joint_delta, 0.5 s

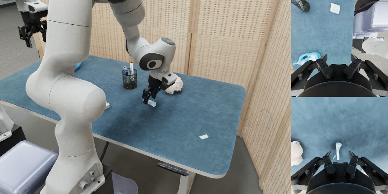R joints -2 20 -3 -135 32 149 21, 493 -273 39, 0 26 -97, -98 17 5, 62. L joints 0 -41 0 -155 0 112 44, 321 243 302, -2 0 -100, -100 -1 2, 85. Camera -378 -704 691, 74 39 -55, 46 -89 0

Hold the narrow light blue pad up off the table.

R498519504515513509486460
